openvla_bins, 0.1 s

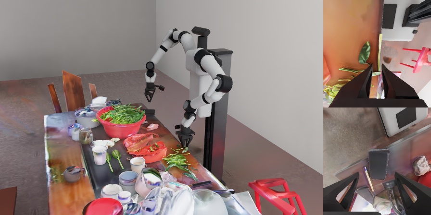R -86 -65 2341, 0 94 35, -10 35 -93, 89. L 139 229 1835, 0 94 34, 93 -13 35, 22. Camera 860, 0 -94 -34

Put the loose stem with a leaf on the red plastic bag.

128 128 128 128 128 128 254 128 128 128 128 128 128 0
